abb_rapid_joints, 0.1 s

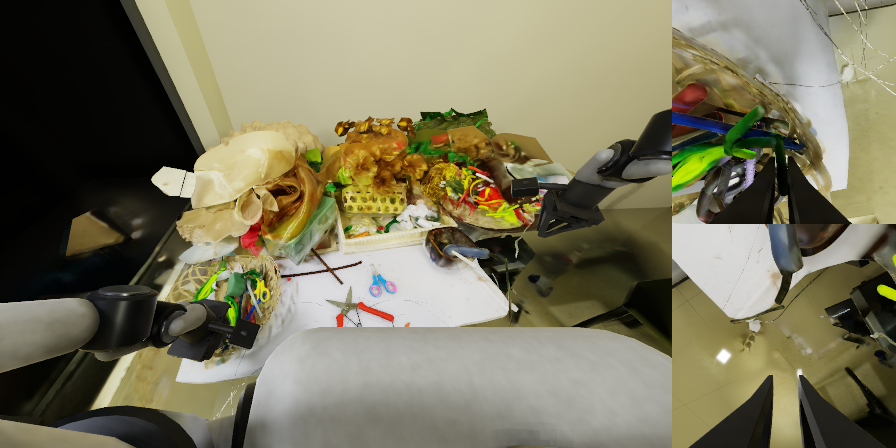R joints -107 66 -116 -87 36 24 -57, 390 -408 214, -1 1 -100, 89 -46 -1, 16. L joints -93 89 -131 -121 -10 14 -37, 201 314 67, -1 0 -100, -99 16 1, 8. Torso joints 539. Base. Camera 63 61 574, 69 0 -72, 0 -100 0
T_ROB_R: MoveAbsJ [-107.0,66.2,-115.5,-86.6,35.7,24.4,-57.4], vmax, fine, tool0;
T_ROB_R: g_MoveTo 16.2;
T_ROB_L: MoveAbsJ [-92.7,88.9,-130.6,-121.0,-9.7,14.2,-37.0], vmax, fine, tool0;
T_ROB_L: g_MoveTo 7.5;
Set_torso [539.0];
Set_base [0.0,0.0,0.0];

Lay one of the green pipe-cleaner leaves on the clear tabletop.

T_ROB_R: g_MoveTo 17.0;
T_ROB_L: MoveAbsJ [-87.6,91.7,-124.7,-122.1,-12.4,14.3,-37.8], vmax, fine, tool0;
T_ROB_L: g_MoveTo 0.0;
